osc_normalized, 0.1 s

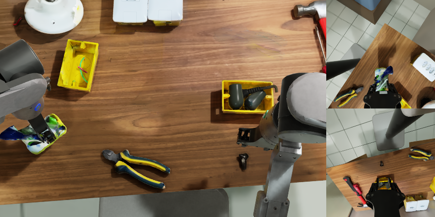R 261 -172 143, 1 0 -100, 17 99 0, 34. L 290 255 89, -12 12 -98, 76 65 -1, 34. Camera 153 -4 850, 24 1 -97, 2 -100 -1

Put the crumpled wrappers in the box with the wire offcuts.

[0.000, 0.000, 0.000, 0.000, 0.000, 0.000, 0.01, -0.004, 0.001, -0.007, 0.000, 0.000, 0.000, 1.00]
